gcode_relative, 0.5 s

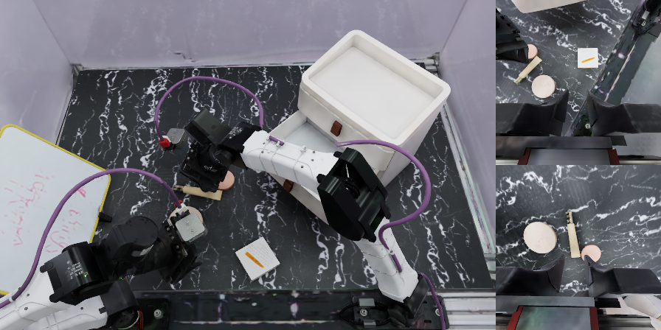R 305 127 78, 18 52 -84, 95 -33 1, 43. L 97 135 139, 40 -70 -59, -87 -49 0, 39. Camera -180 0 950, 51 2 -86, 0 -100 -3

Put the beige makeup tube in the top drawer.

T1 G91 G1 X1.8 Y8.6 Z-10.2 A0.6 B0.5 C2.0 S44.0
T2 G91 G1 X0.0 Y0.0 Z0.0 A0.0 B0.0 C0.0 S39.8
